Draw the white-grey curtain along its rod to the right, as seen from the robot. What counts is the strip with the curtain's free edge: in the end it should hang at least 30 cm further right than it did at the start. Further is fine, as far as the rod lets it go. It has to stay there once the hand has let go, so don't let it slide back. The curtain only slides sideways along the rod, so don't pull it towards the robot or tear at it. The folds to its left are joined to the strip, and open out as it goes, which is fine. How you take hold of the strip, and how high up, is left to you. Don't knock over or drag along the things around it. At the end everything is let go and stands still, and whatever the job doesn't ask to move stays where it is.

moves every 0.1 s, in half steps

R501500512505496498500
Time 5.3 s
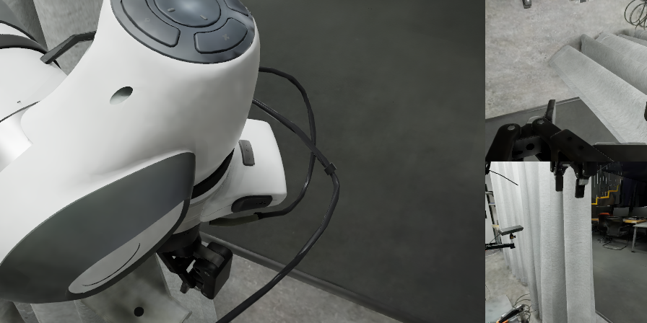C548 R477619324481596522418472550086e410563221

R504500524512490494500
R505500555522482491500
R503500581530474488500
R498500570526478492500
R496500578528478493500
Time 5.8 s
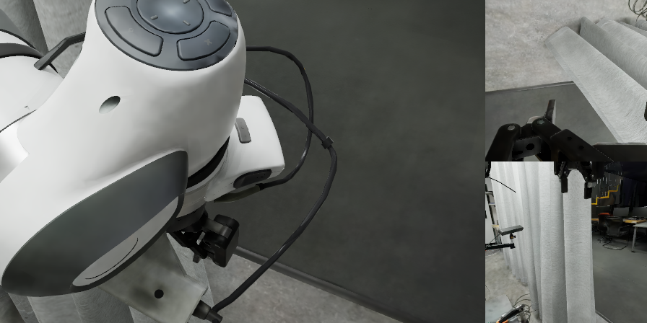C548 R479619333485594531412473539086e412563221

R499498586529476494500
R500496584529476494500
R499498590529476494500
R498498597530474492500
R497498590528476493500
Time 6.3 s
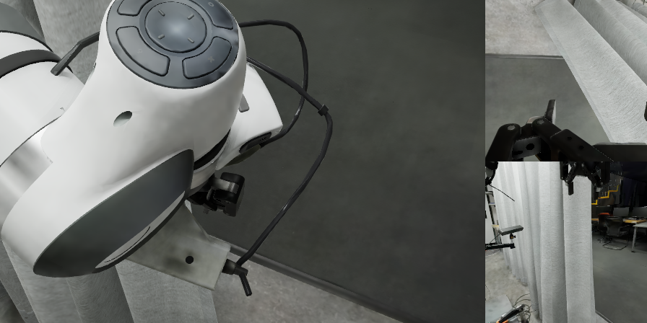C548 R480619348486589544406474521086e417561223

R495498593529476494500
R495496598530474492500
R495496589528476491500
R494496590528476491500
R492494596530476492500
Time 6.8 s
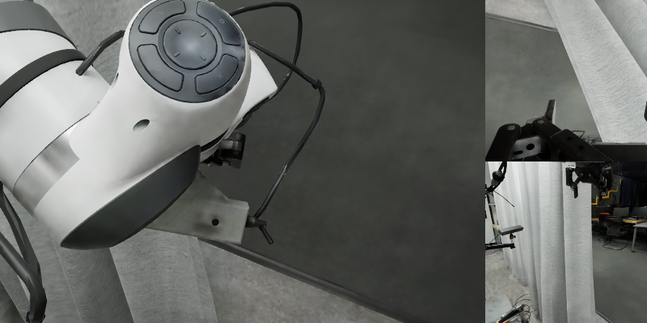C548 R479620364484582556402479503086e425559228

R493494588528478491500
R494494592530476492500
R494492597531476491500
R494488590528478491500
R494488595529478490500
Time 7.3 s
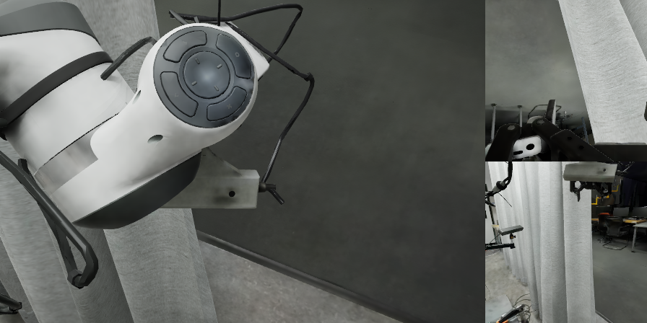C548 R477620380480572567402486486086e433557234

R492486600529476490500
R494486592527480491500
R492486596525480490500
R492486596525482490500
R493484583520486492500
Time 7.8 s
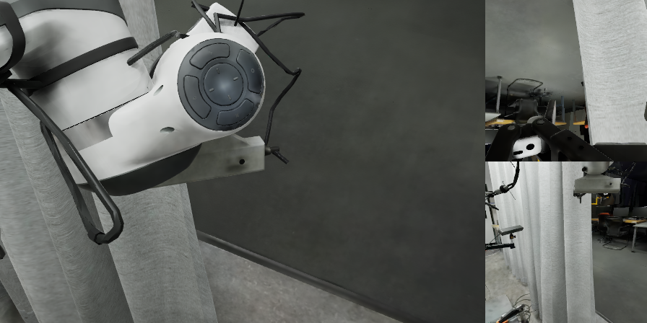C548 R474620394474562574404494471086e439556244

R495486575515490492500
R494486568512494494500
R494484564511494496500
R497486552511496496500
R498486546508498497500
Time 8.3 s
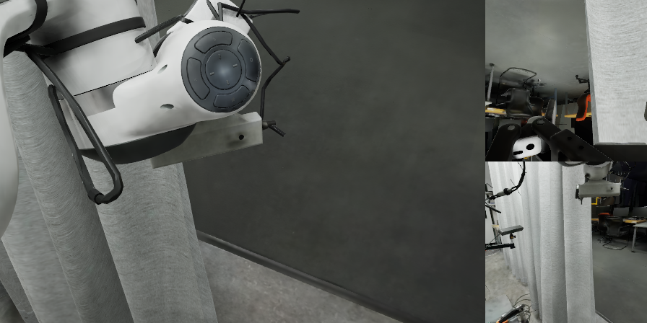C548 R472620404472559576406499466086e439555253

R499486539505500498500
R499486535
R499486535
R500486533
R498488532
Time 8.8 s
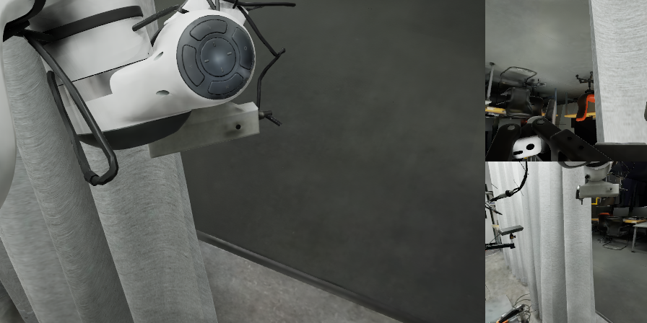C548 R471620408473559576406499467086e438554257

R498488532
R499488526
R501488521
R503486517
R502486514506498501500
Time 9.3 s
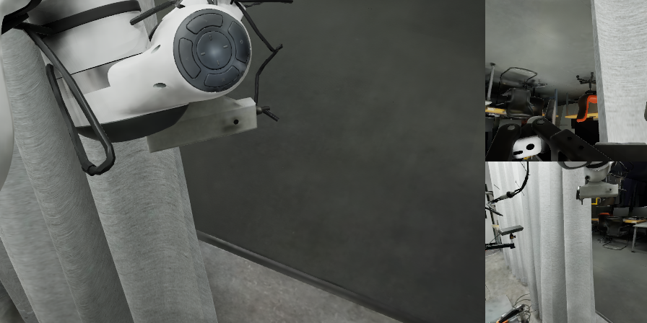C548 R471620410473559576406500467086e437554260

R502484514506498501500
R501488512
R498494508
R498498504
hold
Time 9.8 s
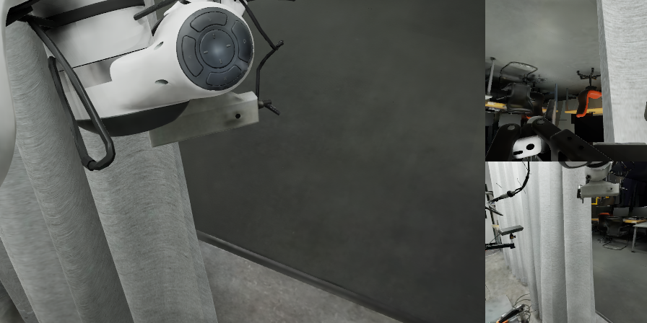C548 R471618412473558577406500466086e437554260

hold
hold
hold
hold
hold
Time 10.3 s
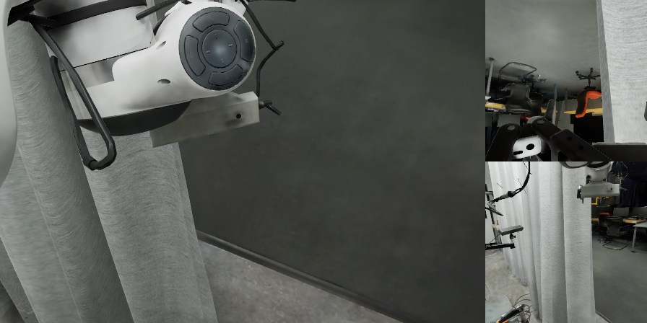C548 R471619412472558577406500466086e437554261

R498500499500500500460
R498500499500500500460
R498500499500500500460
R498500499500500500460
R498500499500500500460
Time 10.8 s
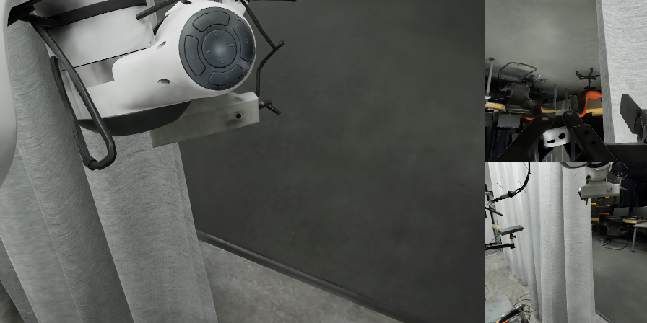C548 R471619412472558577406500466040e437554261

R498500499500500500460
R498500499500500500467
R498500499500500500481
R507498499501504498494
R507498499501504498494
R507498499501504498494
R507498499
R507498499
R507498499
R507498499
R522498491
R536498484
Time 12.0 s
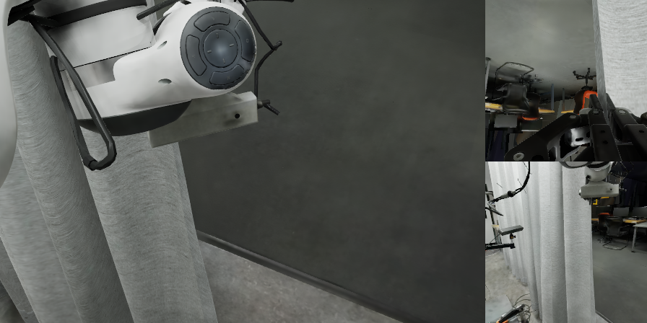C548 R470619411471558576406500465006e437554261

R565498471
R588498460
R602498453
R607498452
R606498451
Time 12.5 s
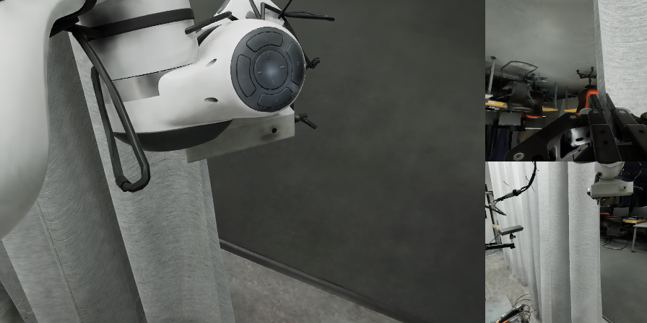C548 R483619405472557578406501466006e439555259

R602498453
R579498465
R579498465
R582498464
R591498459
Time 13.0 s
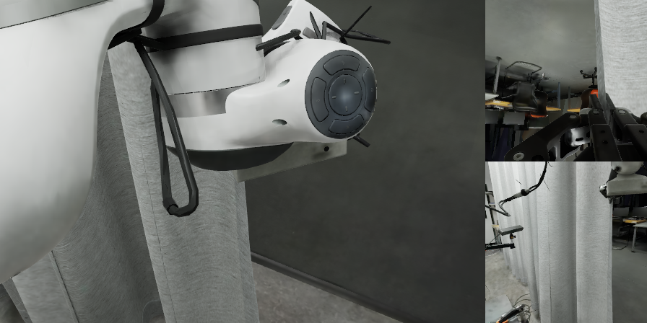C548 R498619398473557578406501466006e440555261

R579498465
R582498464
R584498463
R593498458
R579498465
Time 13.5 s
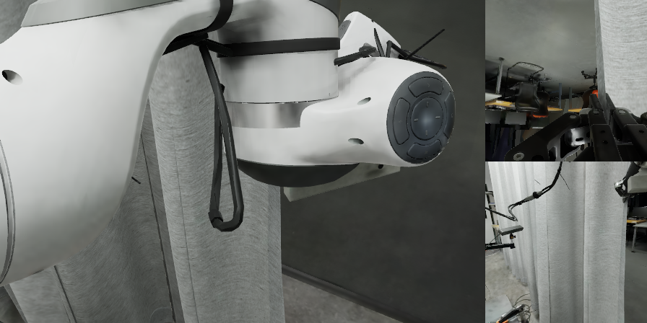C548 R512619392473556578406501466006e439555267

R582498464
R584498463
R593498458
R582498464
R587498462
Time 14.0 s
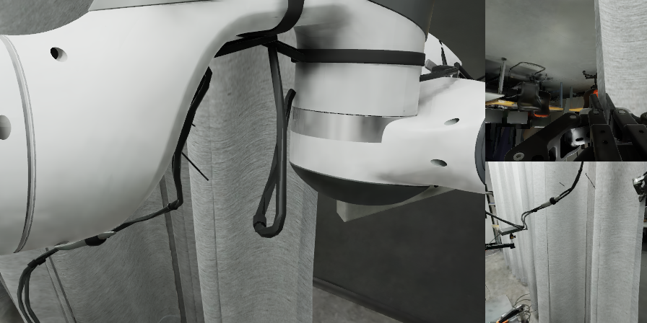C548 R525619385472556578406501466006e440558279

R590498461
R596498457
R582498464
R578498466
R570498469
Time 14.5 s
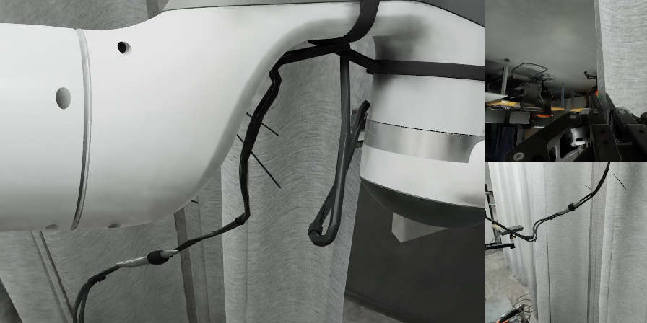C548 R538619379472556578406501466006e445562288

R567498472
R560498476
R552498479
R544498483
R536498486
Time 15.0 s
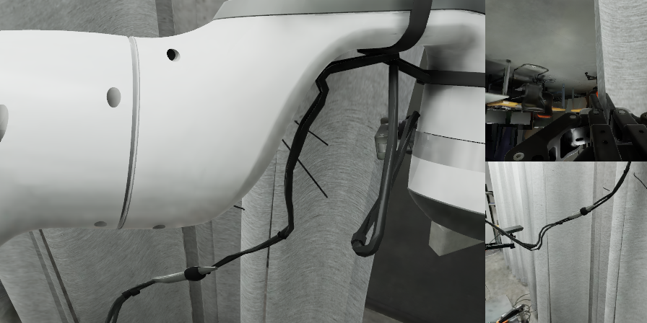C548 R546619375472556578406501466006e450565292

R532498489
R532498489
R532498489
R535498488
R529498490
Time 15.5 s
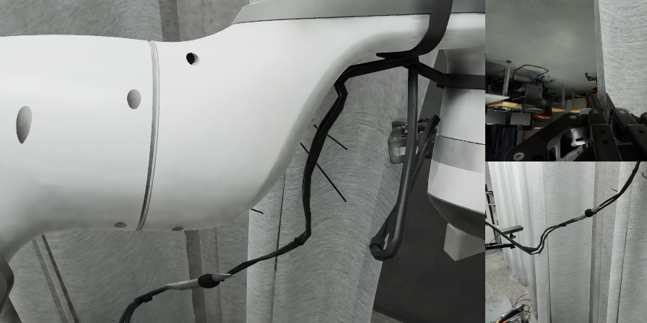C548 R550619374472557578406501465006e453567293

R526498492
R520498494
R515498496
R514498498
R514498498
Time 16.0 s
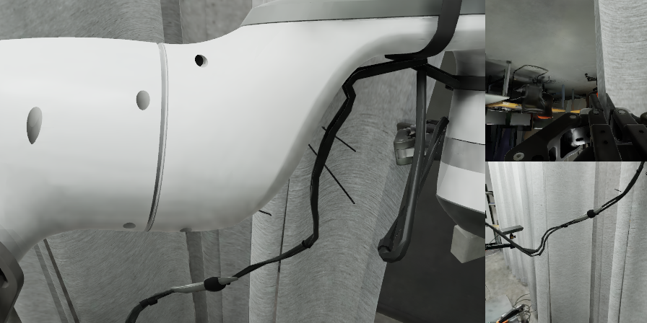C548 R551619373472557577406501465006e454568293

R514498498
R512498499
R506498501
R503498504
R500498504
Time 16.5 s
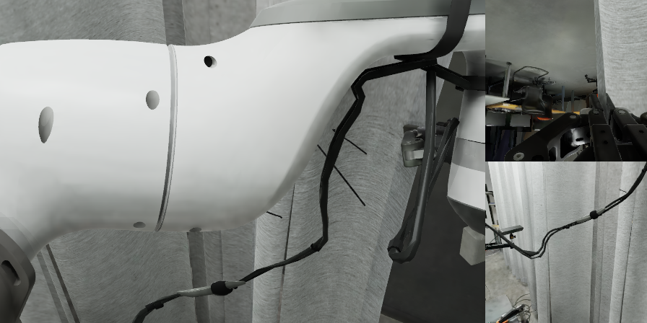C548 R553619372472558577406501465006e455569294

R498498504
R498498504
R500498504498502504540
R500498504498502504540
R501498503498502504540
R498504499499500502540
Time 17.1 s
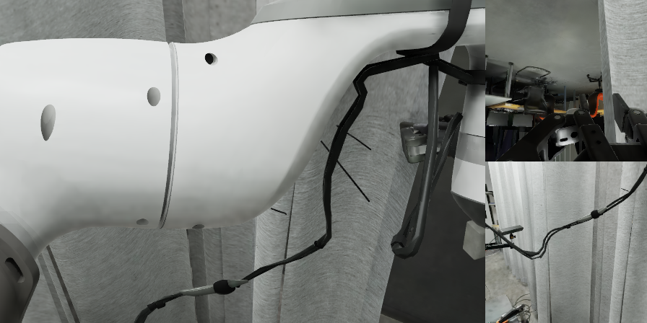C548 R554617373473558577406501466034e456569294

R499508479499500502540
R502510459499500502540
R510508438499500502535
R509508426499498502523
R504508427499494502512
